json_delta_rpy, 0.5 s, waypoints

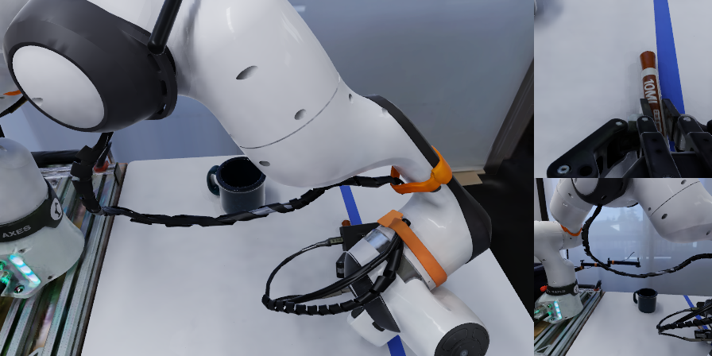R 578 -26 16, -4 82 -57, 100 5 0, 17. Camera 357 -480 650, 7 73 -68, 100 -10 0

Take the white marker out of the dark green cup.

{"arm": {"position": {"x": -1.2, "y": 0.8, "z": 1.5}, "rotation": {"roll": -0.4, "pitch": -0.1, "yaw": 0.1}, "grip": 0.43}}
